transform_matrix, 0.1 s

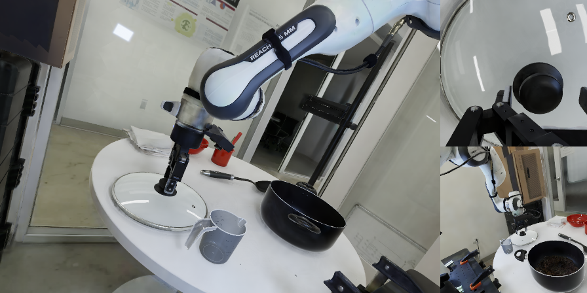R 605 157 53, -3 2 -100, -92 38 4, 72. Camera 126 463 338, 73 -64 -24, -53 -76 38
matrix: -0.383 -0.923 -0.030 0.605 -0.924 0.383 0.021 0.157 -0.008 0.035 -0.999 0.053; gripper: 0.072

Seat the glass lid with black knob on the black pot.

matrix: -0.392 -0.920 -0.002 0.610 -0.920 0.392 0.001 0.156 0.000 0.002 -1.000 0.051
